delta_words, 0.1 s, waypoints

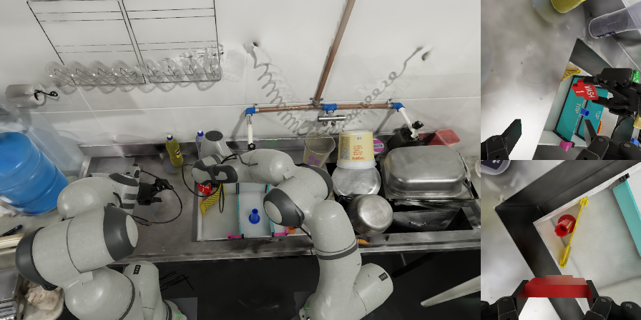R -168 1191 669, -18 98 -6, 91 14 -40, 73. L -320 1104 577, 54 78 32, 69 -62 37, 80. Camera 1250, 0 83 56, 100 0 0

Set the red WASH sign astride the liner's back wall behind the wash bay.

R right 10 away 15 tipaway 1 close 40 L left 6 up 20 near 10 tipaway 2 tipleft 3 open 1
